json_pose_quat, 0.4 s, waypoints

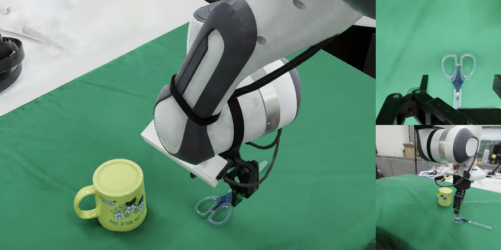R 426 -142 78, -1 -1 -100, 100 7 -1, 85. Camera 1 319 813, 53 -50 -69, -68 -73 0
{"arm": {"position": [0.426, -0.142, 0.078], "rotation": [0.000, 0.680, 0.733, -0.005], "gripper": 0.085}}

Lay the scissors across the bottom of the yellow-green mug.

{"arm": {"position": [0.433, -0.145, 0.073], "rotation": [-0.003, 0.673, 0.739, -0.002]}}
